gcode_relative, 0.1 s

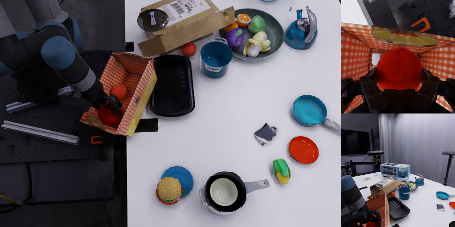R 271 -160 59, 28 -13 -95, -86 41 -31, 68. Camera 450 -618 926, 2 45 -89, 100 -6 -1

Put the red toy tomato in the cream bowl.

G91 G1 X-1.6 Y0.8 Z20.5 A0.0 B0.0 C0.0 S28.1
